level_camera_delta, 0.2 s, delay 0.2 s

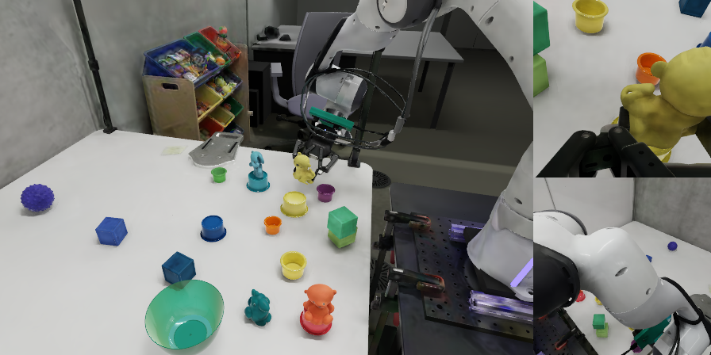R 114 545 837, -46 55 -70, -88 -19 43, 56. Camera 659, 0 55 83, 100 0 0

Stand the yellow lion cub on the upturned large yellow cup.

R477524477464508488459
